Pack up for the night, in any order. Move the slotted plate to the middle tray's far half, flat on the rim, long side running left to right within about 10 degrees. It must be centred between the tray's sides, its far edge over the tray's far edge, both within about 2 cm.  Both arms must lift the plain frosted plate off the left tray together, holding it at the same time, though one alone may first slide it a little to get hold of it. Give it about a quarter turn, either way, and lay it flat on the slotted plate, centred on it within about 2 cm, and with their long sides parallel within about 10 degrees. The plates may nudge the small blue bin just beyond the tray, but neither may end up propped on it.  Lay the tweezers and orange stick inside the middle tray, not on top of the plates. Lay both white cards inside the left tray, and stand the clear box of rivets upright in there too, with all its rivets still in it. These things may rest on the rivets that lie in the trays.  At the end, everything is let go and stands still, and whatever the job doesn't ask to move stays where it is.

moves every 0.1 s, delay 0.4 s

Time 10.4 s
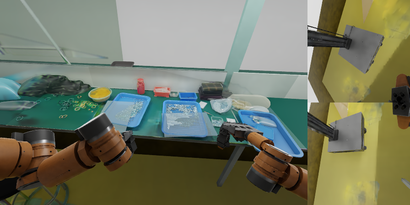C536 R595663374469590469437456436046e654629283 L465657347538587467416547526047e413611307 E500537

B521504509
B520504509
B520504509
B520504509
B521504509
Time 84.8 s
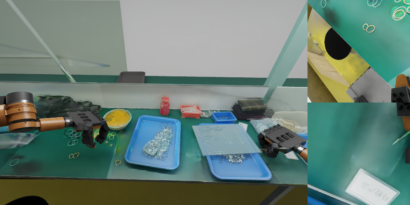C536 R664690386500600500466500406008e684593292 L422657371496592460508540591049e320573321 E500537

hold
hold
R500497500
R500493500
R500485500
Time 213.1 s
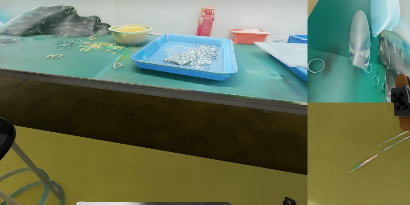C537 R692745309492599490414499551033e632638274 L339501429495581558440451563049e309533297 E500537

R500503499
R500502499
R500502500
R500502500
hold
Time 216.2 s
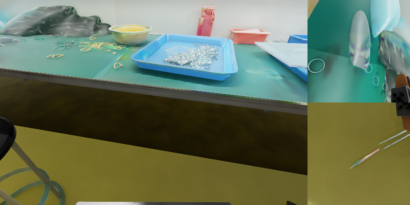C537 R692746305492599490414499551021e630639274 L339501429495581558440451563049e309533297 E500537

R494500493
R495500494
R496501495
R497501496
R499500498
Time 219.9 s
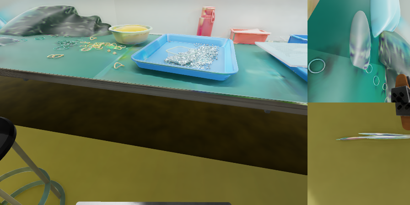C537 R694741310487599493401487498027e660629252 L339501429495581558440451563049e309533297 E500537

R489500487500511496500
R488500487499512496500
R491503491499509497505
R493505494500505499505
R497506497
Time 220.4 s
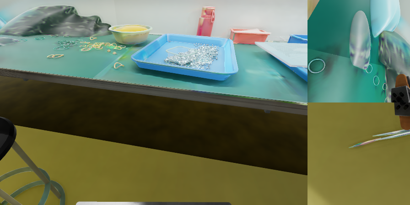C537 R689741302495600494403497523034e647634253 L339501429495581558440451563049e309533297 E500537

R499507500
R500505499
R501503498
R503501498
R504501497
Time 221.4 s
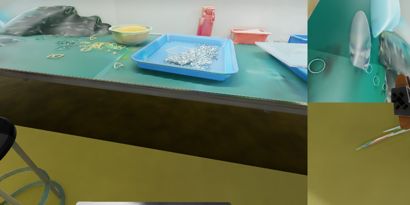C537 R687744298497600494405499532038e637637257 L339501429495581558440451563049e309533297 E500537

hold
hold
hold
R499501501
R498502503
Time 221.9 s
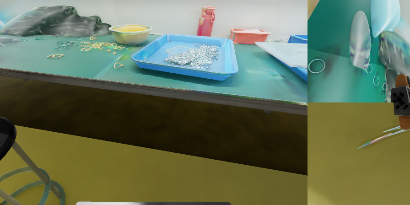C537 R687742298497600494405499532038e639637256 L339501429495581558440451563049e309533297 E500537

R497503503
R497504502
R499504501
R500504500
R501502499
R501501498
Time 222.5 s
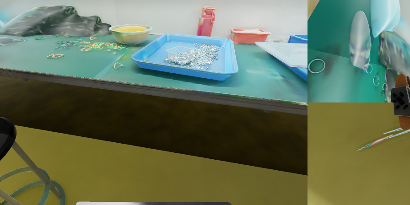C537 R686743299497600494405499532038e638637257 L339501429495581558440451563049e309533297 E500537

R502501497
R503500497
R503500497
R503500498
R503500498
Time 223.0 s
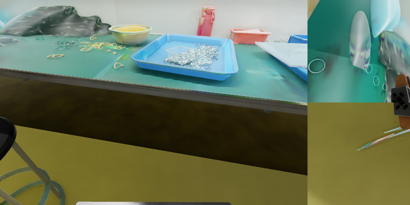C537 R687744298497600494405499532038e636638258 L339501429495581558440451563049e309533297 E500537

R503500497
R501501498
R500501500e497501503
hold
hold
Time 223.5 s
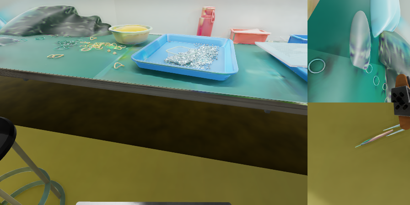C537 R688744297497600494405499532038e636637257 L339501429495581558440451563049e309533297 E500537

hold
hold
R500497500
R500494500
R502494502500499500500
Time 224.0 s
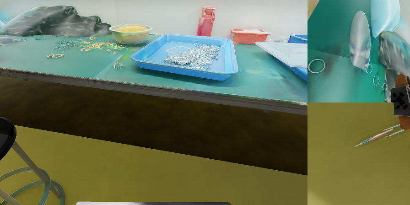C537 R688744296497600494405499532038e637637257 L339501429495581558440451563049e309533297 E500537

R504494505500497501500
R507497513500492503495
R510501519501488504495
R512502519501487505500
R512501519501486505500
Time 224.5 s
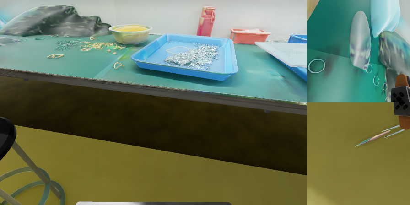C537 R689742297497600493405499530038e642636255 L339501429495581558440451563049e309533297 E500537

R513501520501486504494
R513502520501487504494
R512501519501487504500
R512501518500487504500
R508503512500492503496
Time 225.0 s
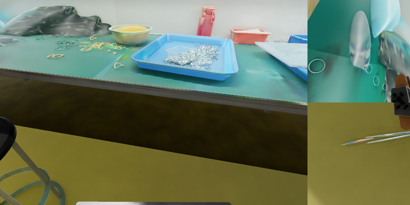C537 R693742308489599494401489507030e655631253 L339501429495581558440451563049e309533297 E500537

R505505506500496501500
R501506502
R499506499
R499505499
R499504499
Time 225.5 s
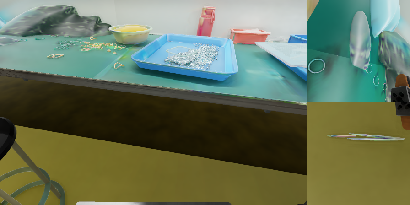C537 R699744317482598493403481486021e662629256 L339501429495581558440451563049e309533297 E500537

R499502500
hold
hold
hold
hold
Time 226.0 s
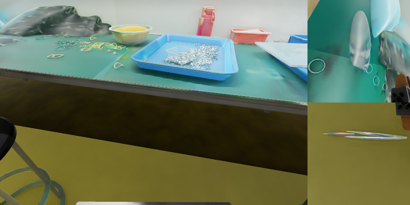C537 R698746316483598492403482485022e659630258 L339501429495581558440451563049e309533297 E500537

R499500499
R498500498
R497500496
R495500495
R494500495
R494500495
R495500494
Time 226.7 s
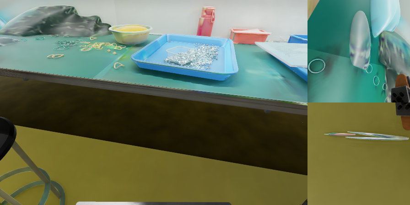C537 R697746316483598492403482485022e659630257 L339501429495581558440451563049e309533297 E500537

R495500494
R494501494
R494501495
R496500496
R497500497
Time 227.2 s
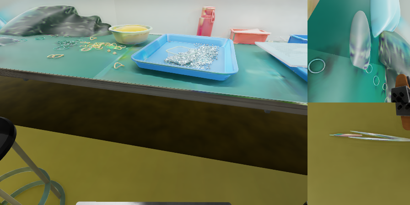C537 R694746313483598492403482485022e659630255 L339501429495581558440451563049e309533297 E500537

R498500498
hold
hold
hold
R500500499500501500500
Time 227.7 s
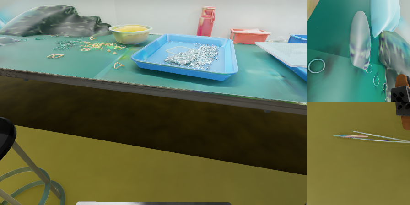C537 R692746311483598492403482485022e658630254 L339501429495581558440451563049e309533297 E500537

R501500500500503500500
R501501500500506500500
R501500499500509500500
R501500499501511500500
R502501500501512500500
R502501500500512500500
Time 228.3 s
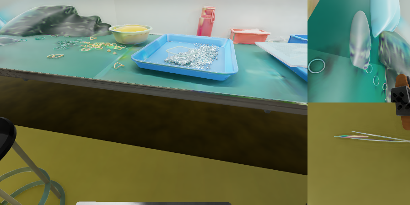C537 R693746311482598493402482490022e658630254 L339501429495581558440451563049e309533297 E500537

R501500500500512500500
R501500500500510500500
R500500500501508501500
R498500499501504501500
R496501498
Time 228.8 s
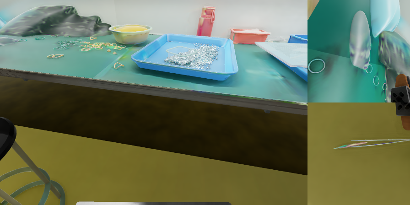C537 R694746310482598497402483510022e654632256 L339501429495581558440451563049e309533297 E500537

R495501497
R494500497
R494500496
R495501496
R495501497
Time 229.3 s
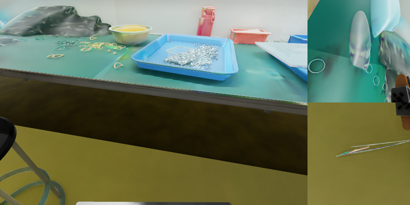C537 R693746310481598500403482519022e652633256 L339501429495581558440451563049e309533297 E500537

R496500498
R498500499
hold
hold
hold
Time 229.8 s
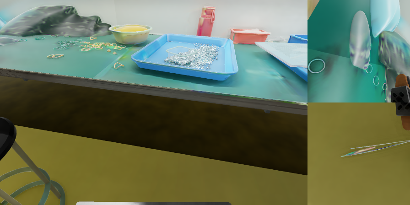C537 R691746309481598500403482519022e651633255 L339501429495581558440451563049e309533297 E500537

R498500498
R496500497
R495501496
R494501496
R494500495
R494500495
R494501495
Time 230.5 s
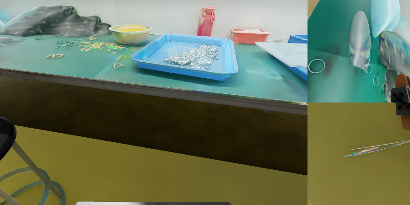C537 R689746308481598500403482519022e651633255 L339501429495581558440451563049e309533297 E500537

R494501495
R495500496
R496500497
R498500498
hold
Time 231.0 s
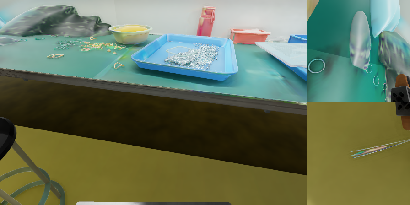C537 R686746305481598499403482519022e650634253 L339501429495581558440451563049e309533297 E500537

hold
hold
R500498501
R500495501
R502491500500501500500
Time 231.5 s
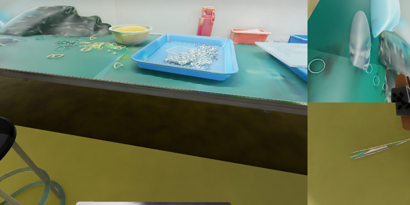C537 R685746304481598499404482519022e650633252 L339501429495581558440451563049e309533297 E500537

R502490500
R505493491498506497500
R508496483496512495500
R506499481496513496505
R506499479496513496505
R506499479497514496500
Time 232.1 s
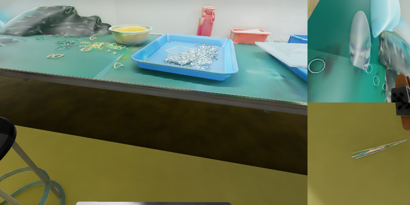C537 R686742303482598499404483521022e652632251 L339501429495581558440451563049e309533297 E500537

R507500480497514495500
R507500480496513495506
R506499481496512496506
R504500487497509497500
R502500492498506498500
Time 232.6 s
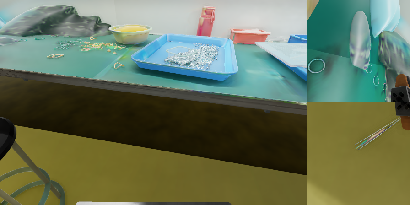C537 R691741290492599494413496549027e644635254 L339501429495581558440451563049e309533297 E500537

R501500496
hold
hold
hold
B502504500
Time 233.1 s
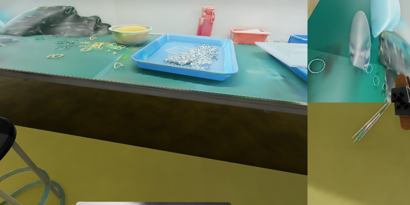C537 R693741284496599490421503561032e639637259 L339501429495581558440451563049e309533297 E500537

B503509500
B505513500
B506517500
B507518500
B507519500
B507519500
B508519500
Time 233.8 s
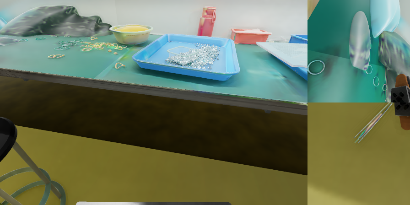C537 R692741284496599490421503561032e638638259 L339501429495581558440451563049e308533297 E500537

B508519500
B508519500
B508519500
B508519500
B508519500
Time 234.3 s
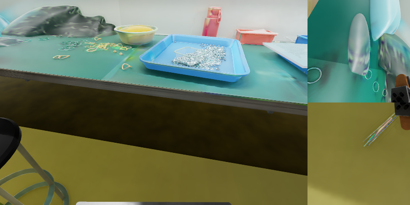C536 R686736281496599490421503561032e632633256 L332497425495581558440451563049e302529293 E500537

B508519500
B508519500
B506515500
B504511500
B503506500
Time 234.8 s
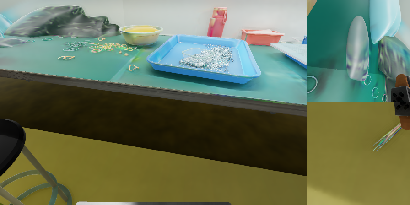C536 R690737280496599490421503561032e636634255 L336498423495581558440451563049e306530291 E500537

hold
hold
hold
hold
R500503500
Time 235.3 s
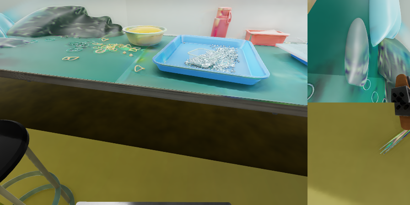C537 R692738283496599490421503561032e637635258 L337499427495581558440451563049e308531294 E500537

R501506500501499500500
R501507501
R501507500
R500506500
R499505501
R499504501
R500502500e498500501
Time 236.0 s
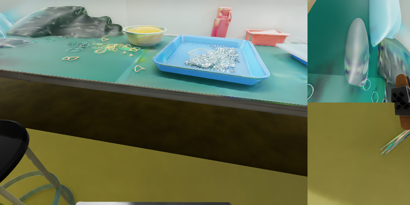C537 R692741283496599491420502560032e635636260 L337499427495581558440451563049e308531294 E500537

R500502500e501500499
R500502499
hold
hold
hold
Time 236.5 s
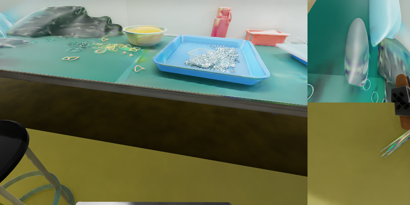C537 R692743283496599491420502560032e631636263 L337499427495581558440451563049e308531294 E500537

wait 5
R500501500500500501495
R500501499500500501495
R501501499
hold
R500502500500500500495
R500502500500500500495
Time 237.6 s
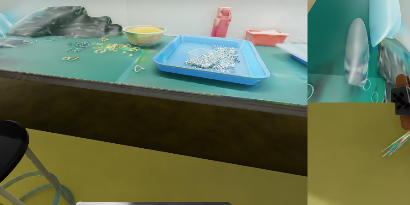C537 R692743283495599491420502560026e631637263 L337499427495581558440451563049e308531294 E500537

hold
R500501500
hold
hold
hold
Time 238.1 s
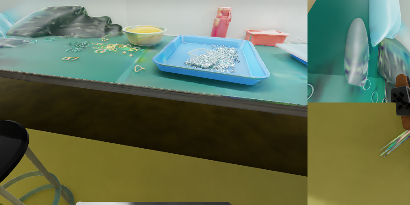C537 R692744283496599491420502560021e629637265 L337499427495581558440451563049e308531294 E500537

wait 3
R500501500
R499501500
R499501501
R499502501
R499501500500500500495
R499501500500500500495
hold
hold
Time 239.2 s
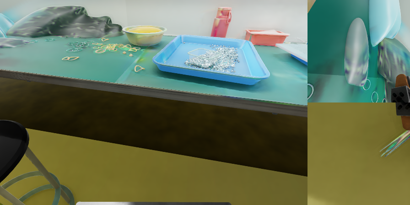C537 R692744283495599491420502560021e629637266 L337499427495581558440451563049e308531294 E500537

hold
hold
hold
hold
R500500500500500500496
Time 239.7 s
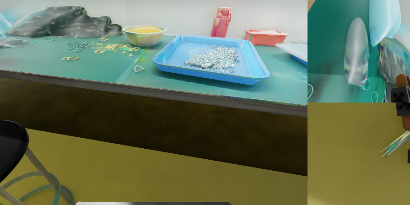C537 R692745283495599491420502560016e628637266 L337499427495581558440451563049e308531294 E500537

hold
R501499500
R500498500
R500497500
R500496500
R501495499
R501494499
R500493500
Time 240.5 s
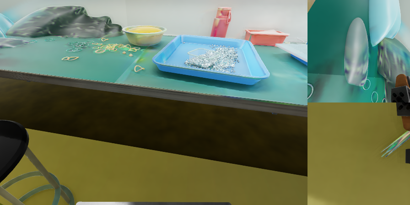C537 R692744283495599491420502560012e630637264 L337499427495581558440451563049e308531294 E500537

R500492500
R501496499
hold
hold
hold
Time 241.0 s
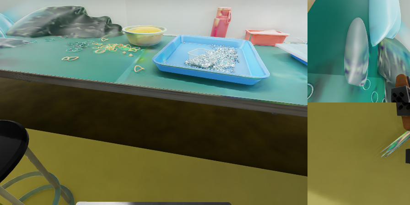C537 R692740283495599491420502560012e634636259 L337499427495581558440451563049e308531294 E500537

hold
B498499495
B494497489
B491495484
B488493481
B486491478
B485490476
B485490475
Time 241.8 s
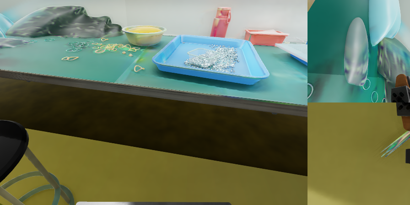C537 R692740282495599491421502561012e636636256 L338499427495581558440451563049e309531295 E500537

B485489475
B485489475
B485489475
B484489475
B484490475
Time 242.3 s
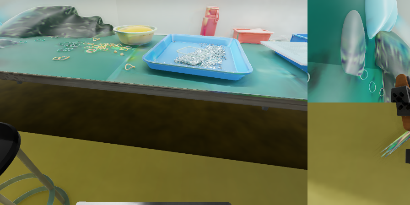C536 R693738277495599491421502561012e637634253 L340497424495581558441451564049e309529292 E500537

B484490475
B485490475
B485490475
B485489475
B485489475
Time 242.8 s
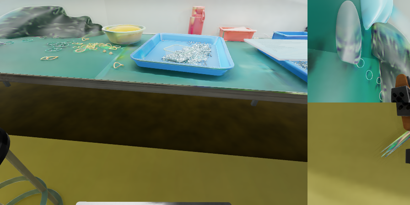C536 R694742285495599491420502560012e638638259 L339501427495581558440451563049e310533295 E500537

B485489475
B485489475
B485489475
B488492481
B492494486
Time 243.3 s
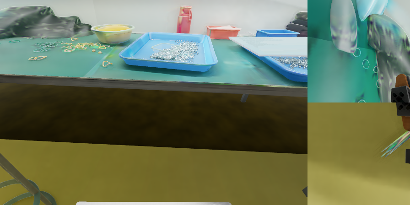C536 R694741277495599491421502561012e637637253 L341500424495581558441451564049e309532292 E500537

B495496491
B497497494
hold
hold
hold
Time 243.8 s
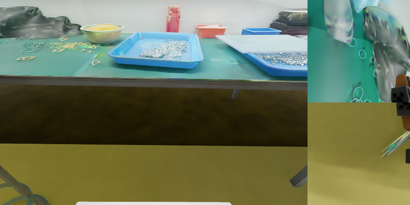C536 R689740282495599491420502561012e633636258 L335499427495581558440451563049e305531295 E500537

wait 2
R500493500e501493499 L500494500e500494500
R500486500e501486499 L500487500e500487500
R500482500e500482500 L500482500e500483500
R500482500e500482500 L500482500e500483500
R500483500e500482500 L500482500e500482499
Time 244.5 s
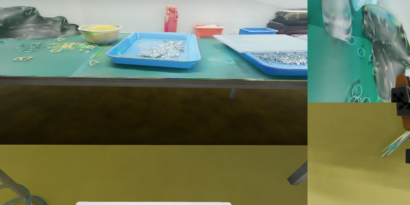C536 R692734282495599491420502560012e636630257 L337494425495581558440451563049e308525293 E500537

R500483500e500483500 L500482500e500482499
R500482501e500482499 L500483500e500483500
R500482500e500482499 L500483500e499483500
R500483500e499482500 L500482500e500483499
R500483500e499482500 L500482500e500483499
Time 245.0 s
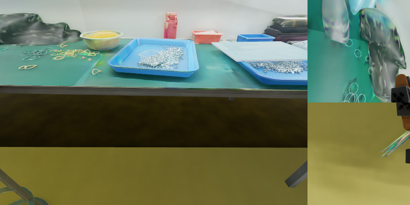C536 R693739281495599491421502561012e637634257 L339497427495581558440451564049e309530295 E500537

R499482500e500482500 L500483500e500483499
R499482500e500482500 L500483500e500483499
R500483500e500482500 L500482500e500483500
R500483500e500482500 L500482500e500483500
R500482500e500482499 L500483500e500483499
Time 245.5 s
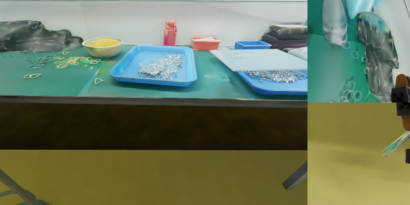C536 R693739286495599491420502559012e637635260 L336498425494581558439451562049e308530292 E500537

R501482500e500482499 L500483500e500482499
R500483500e500482500 L500482500e500482499
R500483500e499482500 L500482500e500483500
R500482500e500482499 L500483500e500483500
R500482499e500482499 L500482500e500483499
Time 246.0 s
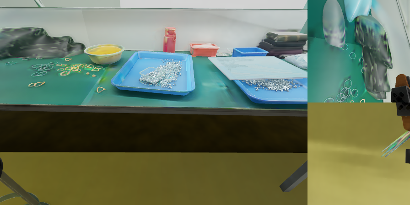C537 R693738282495599491420502560012e637634256 L337497423494581558439451563049e308529290 E500537

R500483500e500482500 L500483500e500483500
R500483500e500482500 L500483500e500483499
R500483500e500482500 L500482500e500482499
R500482500e499482500 L500482500e500482500
R500482500e500482499 L500483500e500483500
